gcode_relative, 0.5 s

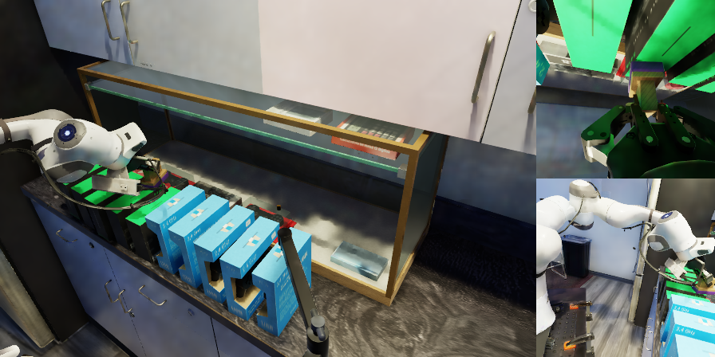R 701 -110 193, 69 -16 -71, 23 97 0, 23. Camera -252 -552 793, 83 8 -56, 6 -100 -6

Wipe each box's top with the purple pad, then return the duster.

G91 G1 X-63.1 Y40.9 Z0.8 A0.0 B0.0 C0.0 S0.0
